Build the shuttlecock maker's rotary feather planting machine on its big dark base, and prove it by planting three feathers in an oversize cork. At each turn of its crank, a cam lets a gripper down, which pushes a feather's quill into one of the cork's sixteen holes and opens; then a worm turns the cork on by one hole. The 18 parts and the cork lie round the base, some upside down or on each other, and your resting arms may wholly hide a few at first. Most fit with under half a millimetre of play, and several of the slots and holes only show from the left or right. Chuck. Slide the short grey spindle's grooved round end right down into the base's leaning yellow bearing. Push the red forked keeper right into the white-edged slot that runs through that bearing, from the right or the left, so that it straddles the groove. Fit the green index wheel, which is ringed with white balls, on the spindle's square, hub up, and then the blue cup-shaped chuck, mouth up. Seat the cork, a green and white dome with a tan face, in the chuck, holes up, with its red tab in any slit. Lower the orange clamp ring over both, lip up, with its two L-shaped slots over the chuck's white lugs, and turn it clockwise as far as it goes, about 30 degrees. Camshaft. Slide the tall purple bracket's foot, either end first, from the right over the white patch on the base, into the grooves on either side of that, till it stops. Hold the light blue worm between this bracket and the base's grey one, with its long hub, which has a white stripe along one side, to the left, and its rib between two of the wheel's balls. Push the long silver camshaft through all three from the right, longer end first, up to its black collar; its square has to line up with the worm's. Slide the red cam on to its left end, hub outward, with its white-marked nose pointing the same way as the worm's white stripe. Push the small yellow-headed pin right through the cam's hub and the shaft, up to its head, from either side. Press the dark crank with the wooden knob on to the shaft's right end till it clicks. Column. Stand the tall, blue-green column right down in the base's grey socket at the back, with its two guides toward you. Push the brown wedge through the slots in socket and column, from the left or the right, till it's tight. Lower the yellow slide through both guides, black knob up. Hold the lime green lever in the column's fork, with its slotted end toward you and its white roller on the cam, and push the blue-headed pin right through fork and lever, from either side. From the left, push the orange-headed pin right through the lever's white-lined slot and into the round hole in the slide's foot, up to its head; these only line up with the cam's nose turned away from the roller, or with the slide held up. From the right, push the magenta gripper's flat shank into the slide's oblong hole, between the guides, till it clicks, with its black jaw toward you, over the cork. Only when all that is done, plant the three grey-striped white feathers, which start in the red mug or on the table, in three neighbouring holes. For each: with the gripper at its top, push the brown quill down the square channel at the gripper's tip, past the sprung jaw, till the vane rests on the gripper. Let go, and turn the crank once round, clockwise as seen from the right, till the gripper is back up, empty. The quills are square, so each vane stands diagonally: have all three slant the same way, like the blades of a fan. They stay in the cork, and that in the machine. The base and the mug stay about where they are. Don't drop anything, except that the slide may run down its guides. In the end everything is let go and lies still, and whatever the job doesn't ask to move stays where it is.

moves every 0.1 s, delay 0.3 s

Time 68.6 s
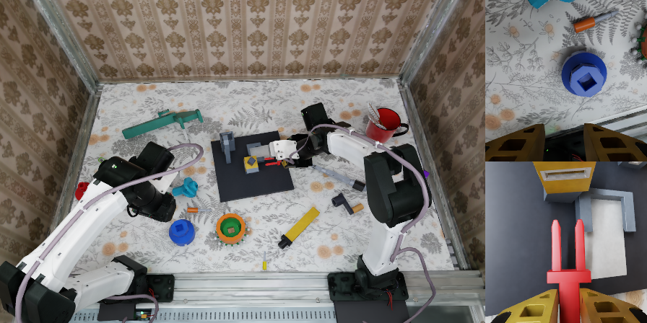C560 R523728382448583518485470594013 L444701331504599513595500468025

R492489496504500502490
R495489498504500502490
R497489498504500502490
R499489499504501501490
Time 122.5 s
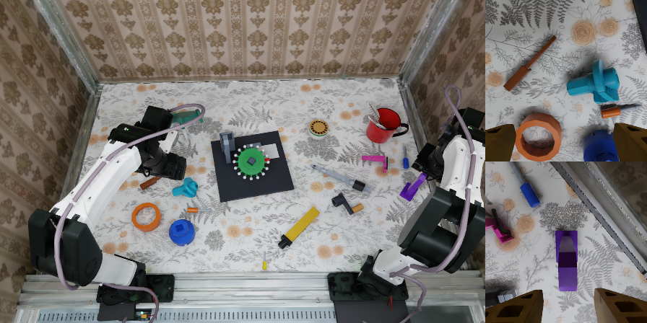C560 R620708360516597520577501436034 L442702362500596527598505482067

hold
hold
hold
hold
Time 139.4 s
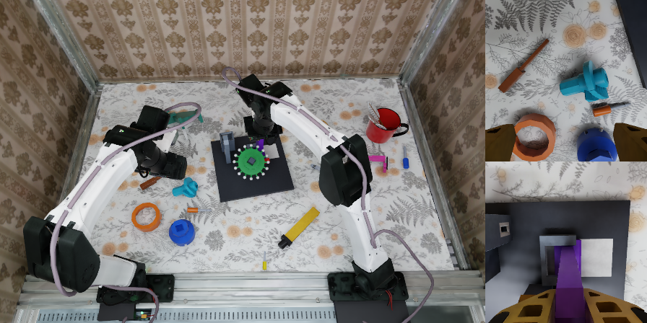C560 R506715396493597524598502518015 L443700362505596529598501481067

R480497498501498505500
R480497498501499505500
R481497499501498504500
R479496498501498506500
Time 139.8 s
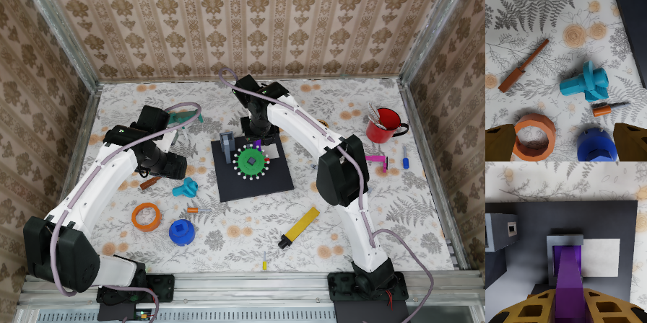C560 R504715396493597524598502519015 L443700362505596529598501481067

R477496498501498508500
R474495498501497510500
R471494497501497511500
R469494497501496512500
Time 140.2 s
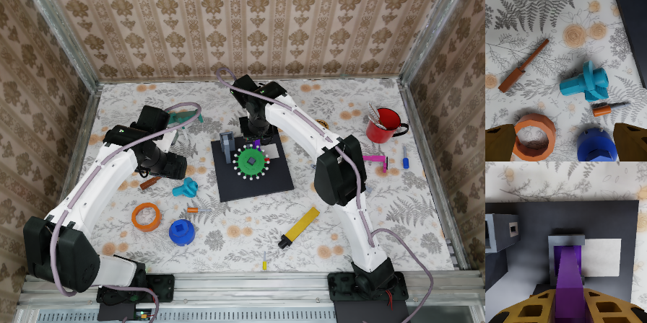C560 R504715396494597524598501518015 L443700362505596529598501481067

R466493497501496513500
R463492496501495514500
R461492496501495515500
R458491496501495517500
R456490495501494517500
R453489495501494518500
R451489494501494520500
R500500500500500500500
hold
R498500499
R497500499
R501499499500500500522 L502499500500505499500
R504498499499500499522 L503497499499510498500
R505489494499500498513 L504498500499514497500
R504481489498500498500 L506499502500517495500
R506473487 L508501502500520494500
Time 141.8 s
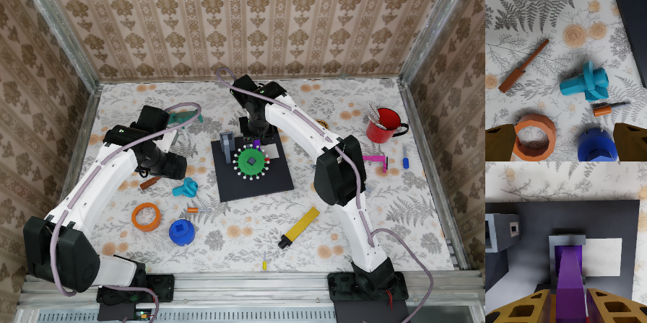C560 R503715396494597524598502518030 L443700362505596529598501480067

R507469487499499498500 L509503503501523493500
R518468489500498500500 L510505505503527492495
R529468490502498501500 L510507506505529491495
R541468487 L510509507506528491495
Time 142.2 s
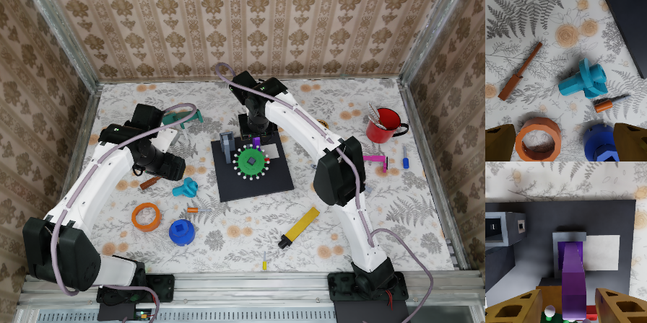C560 R503710395493597524598502518036 L443700362512596527594498467067

R549462487504498501500 L510512505506527491495
R547461490506499502500 L510513503505524492500
R544468490506498502500 L509513502506523491495
R543477487505497502500 L508512502507522491495
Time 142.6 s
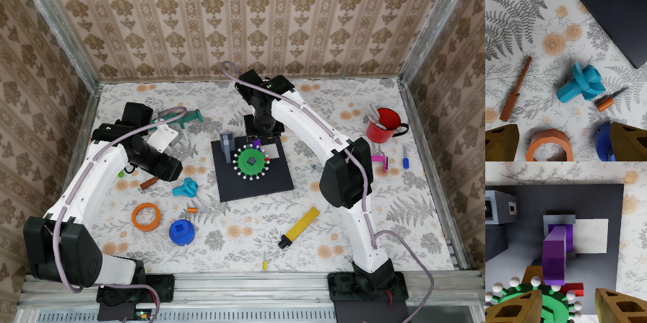C560 R509707390494598520598502518036 L444701363523594526584494447061

R542481487505497501500 L508512502508521491495
R543482487506497501500 L508512502509520491495
R543483486507497502500 L508512502510520491495
R541484485507497502500 L507511502510520491495
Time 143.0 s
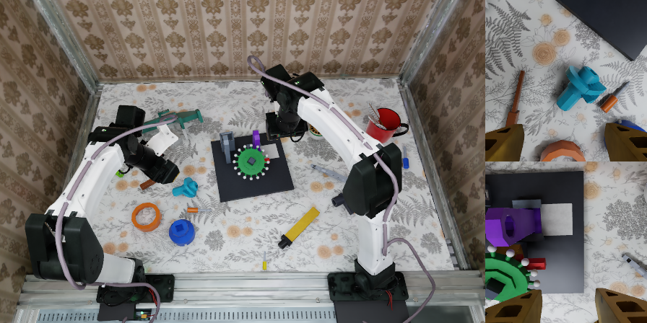C560 R523701386494598520599502517036 L444704364533591525573492432054

R541487484507498502500 L507510501511520491495
R540490483507498501500 L507510501511520491495
R539493481507498501500 L507511499511519491500
R538495479506498500500 L506511499512518490500
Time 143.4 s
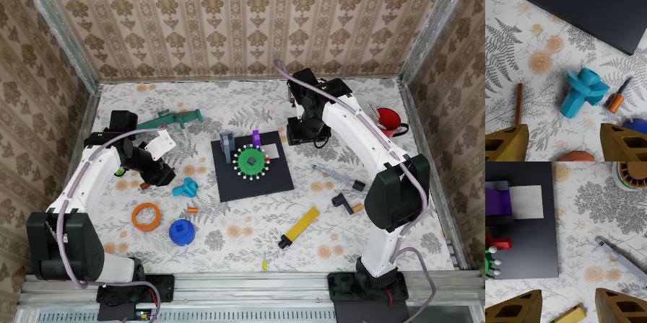C560 R537699381494598521599502515036 L443706364542587526561494421047

R538497478507499500500 L506511497513518490500
R537499477506499500500 L506510497514517490500
R536503475506500500500 L506509497515517490500
R534505475505500500500 L505509496517517490500
